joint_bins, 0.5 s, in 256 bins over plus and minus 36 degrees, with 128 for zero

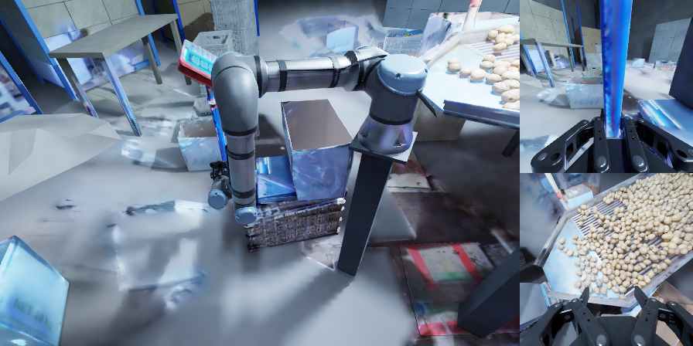R joints -71 -54 -112 -77 82 15, 379 -299 419, 47 1 -88, 4 -100 1, 88. L joints 43 -175 -91 -32 20 119, -64 877 -305, 79 53 -30, 56 -83 0, 29. Camera -751 167 503, 60 45 -66, 54 -84 -8

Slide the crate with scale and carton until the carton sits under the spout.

128 128 128 128 128 128 255 128 129 114 144 127 124 1
